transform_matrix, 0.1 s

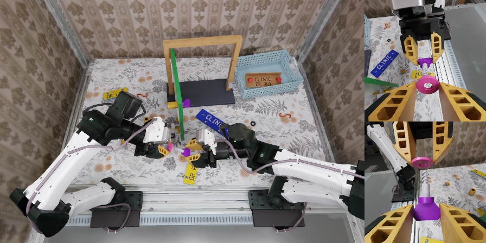R 108 23 232, 4 97 -25, 100 -6 -7, 33. L 111 91 278, -9 -77 -64, -99 12 -1, 31. Camera -181 22 950, 49 3 -87, 0 -100 -3
right matrix: 0.080 0.996 0.038 0.108 0.250 -0.057 0.967 0.023 0.965 -0.068 -0.254 0.232; gripper: 0.033
left matrix: -0.086 -0.992 -0.088 0.111 -0.630 0.123 -0.767 0.091 0.772 -0.010 -0.636 0.278; gripper: 0.031

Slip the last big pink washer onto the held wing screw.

right matrix: 0.084 0.995 0.044 0.108 0.254 -0.064 0.965 0.022 0.964 -0.070 -0.258 0.229; gripper: 0.000
left gripper: 0.000
